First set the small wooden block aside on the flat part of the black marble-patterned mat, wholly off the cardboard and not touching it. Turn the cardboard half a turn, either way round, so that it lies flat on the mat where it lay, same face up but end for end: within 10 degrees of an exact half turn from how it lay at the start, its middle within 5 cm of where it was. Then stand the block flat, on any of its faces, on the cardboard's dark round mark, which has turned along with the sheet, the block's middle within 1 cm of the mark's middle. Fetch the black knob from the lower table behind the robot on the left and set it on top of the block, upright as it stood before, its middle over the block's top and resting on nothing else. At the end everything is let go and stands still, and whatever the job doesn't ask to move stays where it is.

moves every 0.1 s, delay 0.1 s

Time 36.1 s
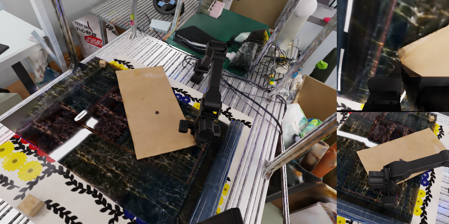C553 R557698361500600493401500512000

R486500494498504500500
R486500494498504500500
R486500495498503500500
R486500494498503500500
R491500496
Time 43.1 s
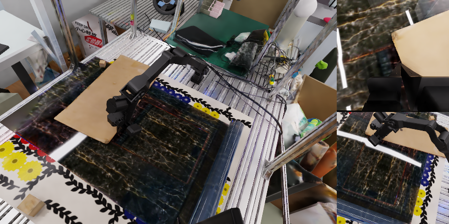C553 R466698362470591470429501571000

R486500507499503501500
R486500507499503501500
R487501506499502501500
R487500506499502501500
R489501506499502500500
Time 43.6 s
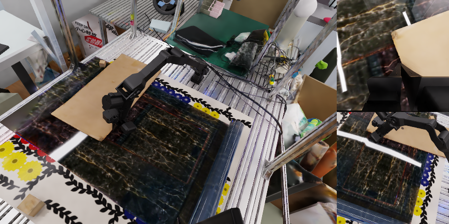C553 R460698365468590470433500574000

R490500505499502500500
R491500504500502501500
R493500504
R499485499498500502500
R504470496497499503500
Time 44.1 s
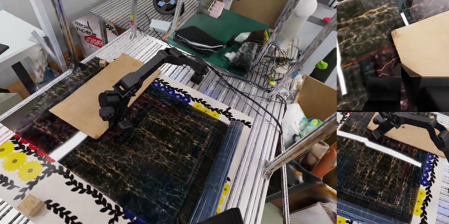C553 R456697367466589470434501575000

R503476497498499502500
R502492498
hold
hold
hold
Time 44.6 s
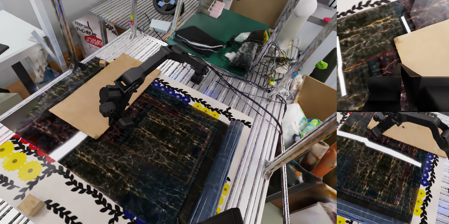C553 R457690366464588468434501575000

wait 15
R495500507500502500500
R484499525501506499500
R469499550501511498500
R456497576502517498500
R452498599502521497500
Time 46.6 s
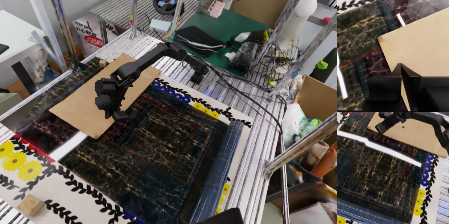C553 R446690384462589474445501583000

R456498617502524496500
R464498630502526495500
R476497637502528495500
R490497639501528494500
R503497634501527495500
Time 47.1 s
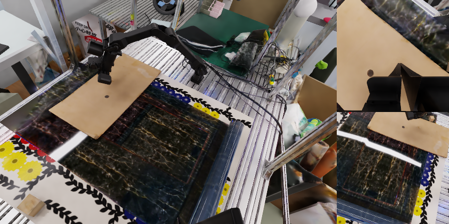C553 R431689449463593495488500599000

R514497623500525495500
R522498606500523495500
R525497586500519496500
R522498563500514498500
R514499536499508499500
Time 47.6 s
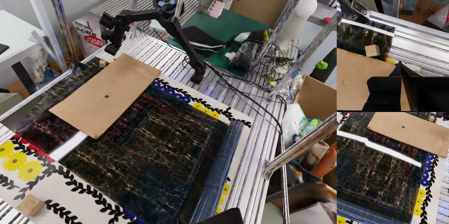C553 R441687499470595508525500597000

R506499513499503499500
R501498501
hold
hold
hold
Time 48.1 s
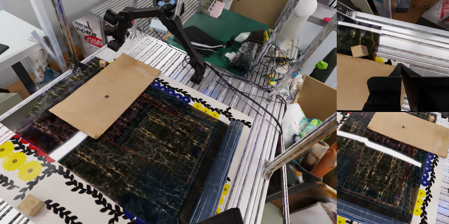C553 R442687502471595508527500596000

hold
R499507501
R498512501
R498516502500500501500
R498516502
R498515502
R499514502501501500500
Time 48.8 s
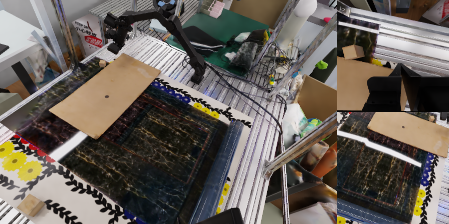C553 R441694503470595508527500596000

R498515502
R498511501
R505507497
R511502494499500498500
R512501494499499497500
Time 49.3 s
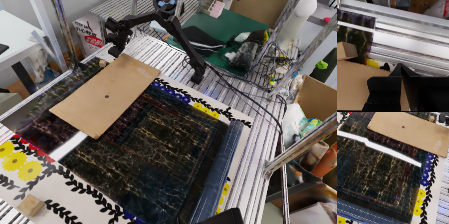C553 R443698502471595508527500596000

R511500495499499497500
R513500496499500496500
R515501496499500496500
R515501496499500496500
R515501496499500496500
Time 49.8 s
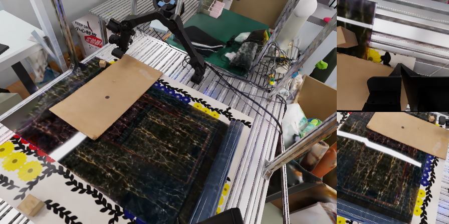C553 R449698500476597507527500596000

R515500496499500496500
R515501496499501496500
R515501497499501496500
R510501498
R510501496499499497500
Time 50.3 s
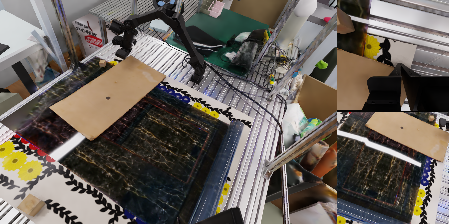C553 R456698498483598505527500596000

R512501495499499497500
R514500494499500496500
R515500495499500496500
R515500495499500496500
R515501494499499496500
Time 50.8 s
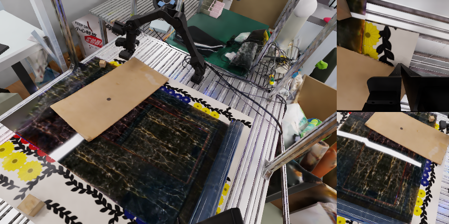C553 R462698496489599503527500596000

R514501494499500496500
R515501495499500496500
R510501496
R509500496500499498500
R511500494500499497500
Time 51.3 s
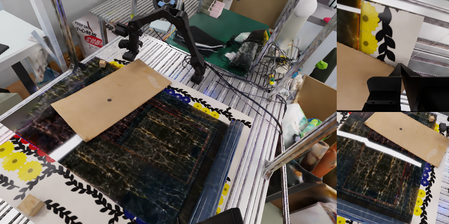C553 R468699494494600502526500596000

R513500492499499497500
R514501492499499497500
R514500493499499497500
R514500493499499496500
R513500492499499497500
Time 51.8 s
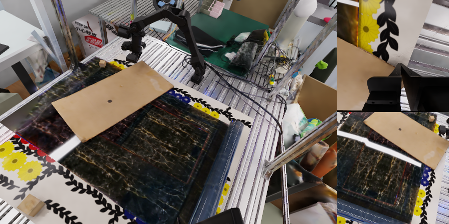C553 R475698490500600500525500597000

R513500493499499497500
R509501495
R508500494
R510500493500498500500
R513500491
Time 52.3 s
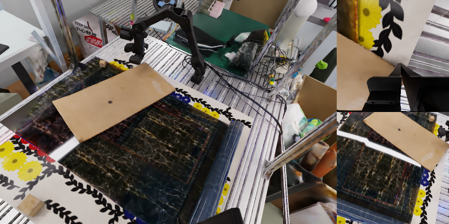C553 R480698487502600499523500597000

R513501491500498499500
R512501491500498499500
R512500491
R512500491500498500500
R512501491500498499500
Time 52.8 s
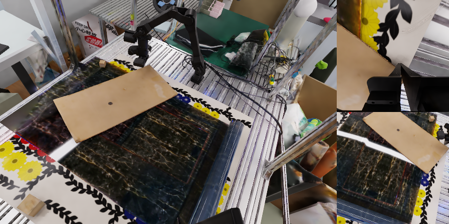C553 R486698483503600499520500598000

R508500494
R508500494500498500500
R509500492500497500500
R511501490500497500500
R511500490500497500500
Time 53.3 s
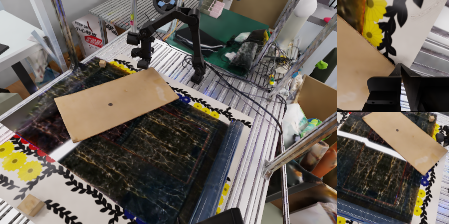C553 R491699479504600499516500599000

R512500490500497500500
R511500490500497500500
R511501490500497500500
R511501490500497500500
R507500493
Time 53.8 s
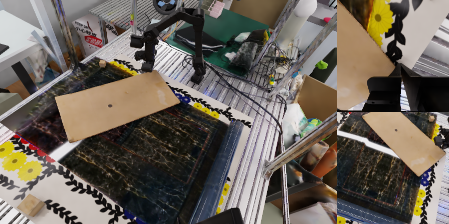C553 R497699474504600500510500599000

R506500493500497500500
R508500491500496500500
R510500488500495500500
R509500488500496500500
R509500488500496500500
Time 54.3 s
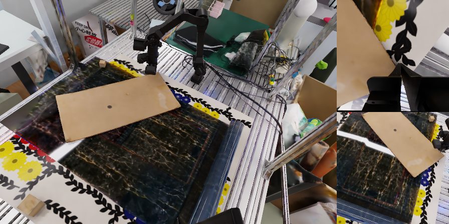C553 R501699469504600500504500600000

R510500489500496500500
R510500489500495501500
R510501489500495500500
R506500492500497500500
R506500492500497500500
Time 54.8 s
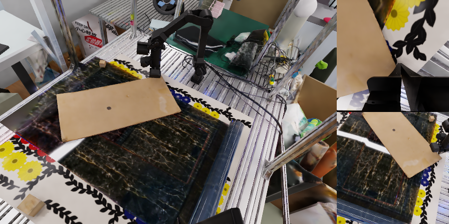C553 R505699464504600500496500600000

R508500490500495500500
R509501487500494500500
R508500488500494500500
R509500488500494500500
R508500487500494500500
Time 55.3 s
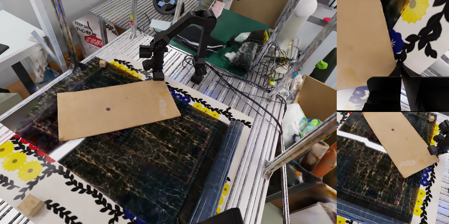C553 R509698458503600500487500599000

R509500487500494500500
R508500488500494500500
R507500488500494500500
R507500487500493500500
R508500487500493500500
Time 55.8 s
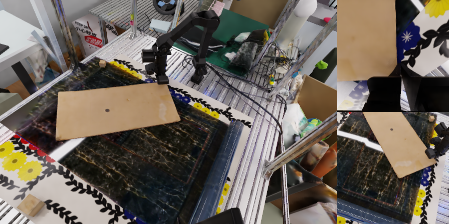C553 R512698452503600501476500597000

R508500487500493500500
R507500487500493500500
R504501492500496500500
R504500491500496500500
R505500489500494500500
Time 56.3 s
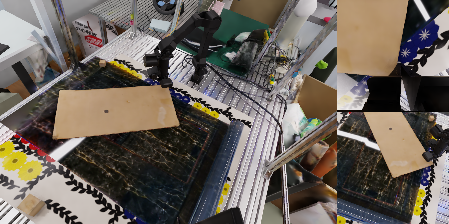C553 R515699447503600501466500594000

R507500486500492500500
R506500487500493500500
R506500487500493500500
R506500488500494500500
R505500488500494500500
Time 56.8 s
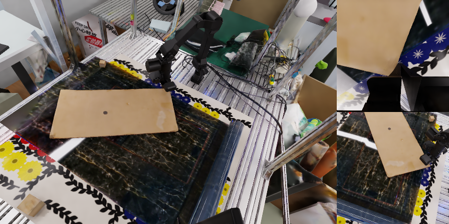C553 R518698440503600501455500589000

R504500487500493500500
R504500486500493500500
R505500485500493500500
R504499486500494500500
R504499488500494500500
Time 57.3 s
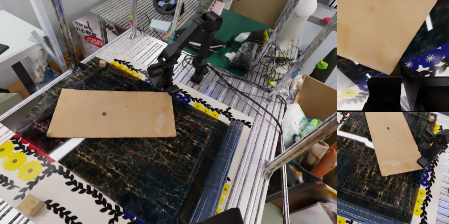C553 R521698433503600502445500583000

R503500492500496500500
R503500492500496500500
R502500491500496500500
R501499490500496501500
R502500492500497500500
